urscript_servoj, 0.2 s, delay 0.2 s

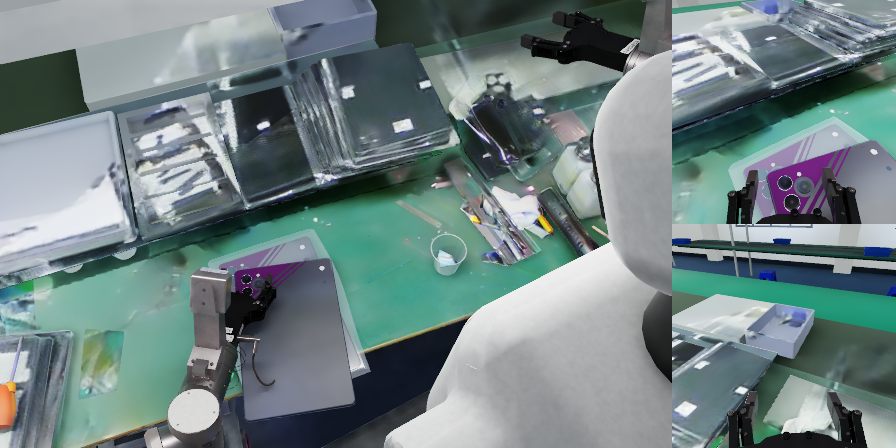R joints -15 29 28 -125 28 41 25, 469 -336 277, 93 26 -26, 27 -96 -2, 70. L joints 27 21 -5 -106 -9 6 -34, 405 203 47, 77 -54 -34, -58 -82 0, 65. Camera -5 251 846, 47 -23 -85, -45 -89 0
servoj([-0.2551, 0.5041, 0.4952, -2.1799, 0.4824, 0.7164, 0.4329]) # right
rq_move(0) # right
servoj([0.4671, 0.3649, -0.0885, -1.8438, -0.1550, 0.1044, -0.5900]) # left
rq_move(19) # left

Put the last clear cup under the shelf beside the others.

servoj([0.4605, 0.4071, -0.0038, -1.8700, -0.1319, 0.0867, -0.6777]) # left
rq_move(17) # left
